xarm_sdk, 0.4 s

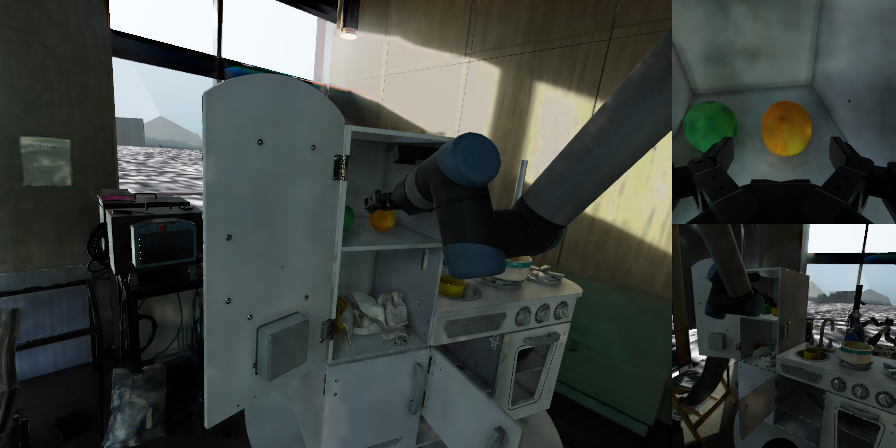R 632 -10 668, 83 -38 -41, -42 -91 0, 85. Camera 143 510 780, 78 -59 -21, -59 -80 8
arm.set_servo_cartesian([631.6, -10.0, 667.8, 179.7, -65.8, -24.3])
arm.set_gripper_position(847)

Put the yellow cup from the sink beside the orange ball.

arm.set_servo_cartesian([629.2, -10.9, 671.5, 179.6, -65.8, -24.2])
arm.set_gripper_position(849)
